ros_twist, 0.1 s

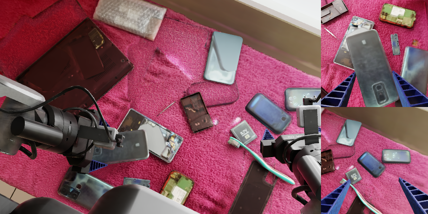R 427 -191 124, 54 31 -78, 50 -86 0, 103. L 218 167 63, 16 -53 -83, -96 -27 -1, 76. Camera 136 -9 1121, 21 10 -97, 44 -90 0

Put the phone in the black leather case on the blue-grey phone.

right_twist: {linear: {x: 0.000, y: 0.000, z: 0.000}, angular: {x: 0.00, y: 0.00, z: 0.00}}
right_gripper: {position: 0.103}
left_twist: {linear: {x: -0.244, y: 0.024, z: -0.024}, angular: {x: 0.03, y: -0.01, z: -1.34}}
left_gripper: {position: 0.060}
